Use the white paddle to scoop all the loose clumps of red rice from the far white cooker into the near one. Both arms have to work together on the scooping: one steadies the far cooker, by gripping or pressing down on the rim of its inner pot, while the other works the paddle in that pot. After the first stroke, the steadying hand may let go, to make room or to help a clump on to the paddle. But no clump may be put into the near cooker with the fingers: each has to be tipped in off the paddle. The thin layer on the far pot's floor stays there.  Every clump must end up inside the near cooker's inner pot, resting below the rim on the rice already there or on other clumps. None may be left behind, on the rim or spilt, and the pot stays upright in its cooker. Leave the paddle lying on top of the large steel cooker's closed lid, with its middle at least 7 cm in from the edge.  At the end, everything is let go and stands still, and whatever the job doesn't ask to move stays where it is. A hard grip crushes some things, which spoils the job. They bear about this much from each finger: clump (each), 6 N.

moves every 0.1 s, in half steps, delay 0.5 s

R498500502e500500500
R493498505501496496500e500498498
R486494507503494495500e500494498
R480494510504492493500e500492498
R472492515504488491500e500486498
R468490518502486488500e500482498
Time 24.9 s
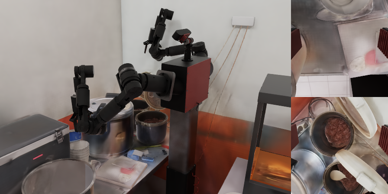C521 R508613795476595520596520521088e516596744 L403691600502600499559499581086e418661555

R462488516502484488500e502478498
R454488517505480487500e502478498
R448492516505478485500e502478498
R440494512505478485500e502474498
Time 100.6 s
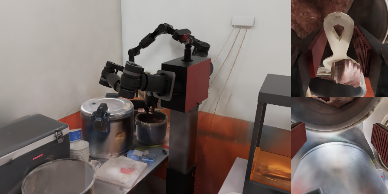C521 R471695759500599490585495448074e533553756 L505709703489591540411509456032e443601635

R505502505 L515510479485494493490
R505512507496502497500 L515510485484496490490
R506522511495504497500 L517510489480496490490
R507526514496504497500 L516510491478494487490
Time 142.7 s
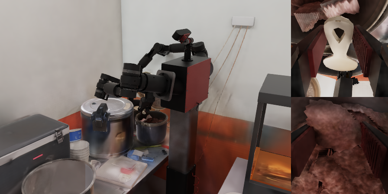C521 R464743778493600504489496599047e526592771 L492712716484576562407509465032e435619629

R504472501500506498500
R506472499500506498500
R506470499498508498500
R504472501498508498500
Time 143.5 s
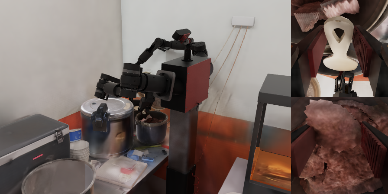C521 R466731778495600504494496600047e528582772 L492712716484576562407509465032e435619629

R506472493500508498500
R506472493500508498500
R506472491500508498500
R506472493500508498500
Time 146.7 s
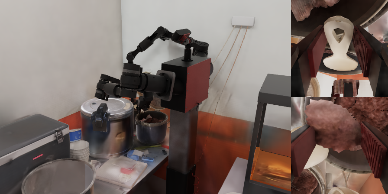C521 R473703764506600504522495597047e531561763 L489713725485576563407510466032e435619628

L493500515e498508498
L495500513502500498490
L495498513
L494498511
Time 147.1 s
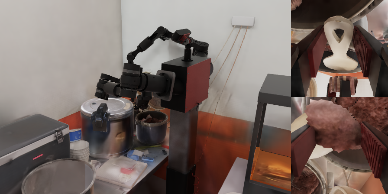C521 R474703764506600504523495597047e531560763 L485713730484576563407510465032e436618629

L494498511
L496498511
L496498509
L496498507
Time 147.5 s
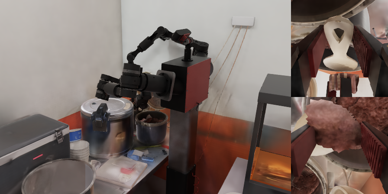C521 R474704763506600504523495597047e531560763 L485712734485575564407510466032e436619629

L496498507
L496498507
L499500506
L499500504
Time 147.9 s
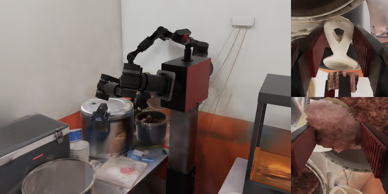C521 R474704763506600504523495597047e531560763 L483712736485575564407510466032e436619629

L497498504
L497498505
L499500506
L499500504
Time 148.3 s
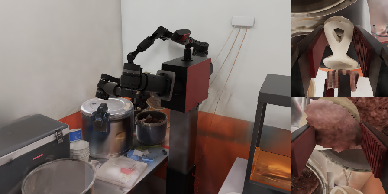C521 R474704763506600504523495597047e531560763 L482712737485575564407510466032e436619629

L499498504
L499498504
L497500505
L497500505
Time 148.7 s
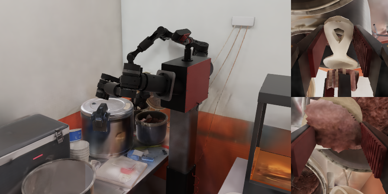C521 R474704763506600504523495597047e531560763 L482712738485575564407510466032e436618629

L497498504
L499498504
hold
hold
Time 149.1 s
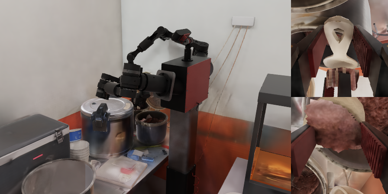C521 R474704763506600504523495597047e531560763 L481711739485575564407510466032e436618629

hold
hold
hold
R500498500500500500524
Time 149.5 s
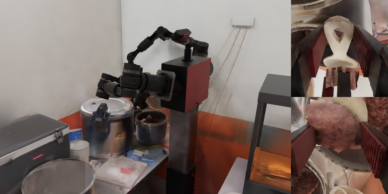C521 R474704763506600504523495597047e531560763 L481711740485575564407510466032e437618629

R500496500500500500524
R500484500500500498518
R500474500499500496500
R498476500
R498476500499502496500
R500472498
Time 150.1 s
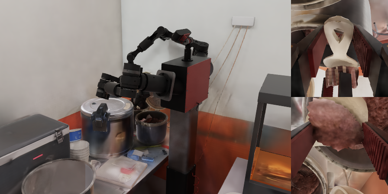C521 R474703763506600504523495597060e531560763 L481711740485575564407511466032e437618629

R498470500499500496500
R498480500
R496492499 L506500489
L512498480498502498490
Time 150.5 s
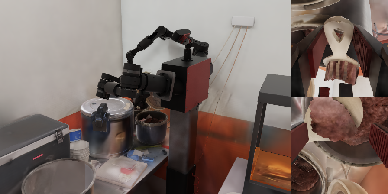C521 R475699764509600504523494597070e532559762 L481711740485575564407511466032e437618629

L516498475
L514496474
L513498476496500499490
L515496477
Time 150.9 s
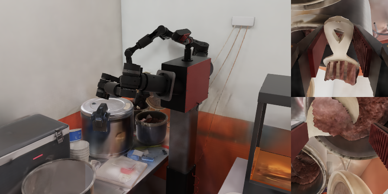C521 R475695764511599503523494597070e532559761 L481711740485575564407511465032e437618629

L514496474498502500490
L509498486
R500500500 L507498485498502500490
L513498478
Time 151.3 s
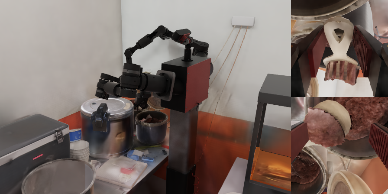C521 R475695764511599503523494597070e532559761 L485711735487576564406511467032e436618629

R500500502 L516498475496502497490
R500500500 L514498474
R500500500 L513496476
L516496475498502500490
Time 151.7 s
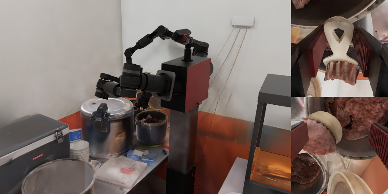C521 R475695764511599503523494597070e532559761 L488710730488577562406511468032e435617628

L516496475
R502502500500502500500 L514496474496502497490
R502502500 L514498474
R502500502500504500500 L513498476496500499490
